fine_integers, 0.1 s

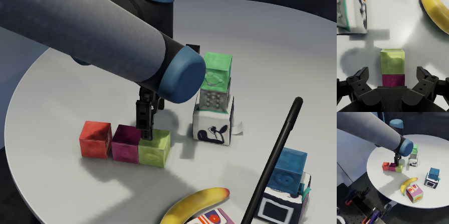R 598 11 100, 0 0 -100, -94 -35 0, 85. Camera 5 -408 750, 64 41 -65, 54 -84 0
59807,1124,10015,25752,-17925,-37,8492

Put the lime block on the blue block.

59901,1045,7866,25750,-17942,-32,8500
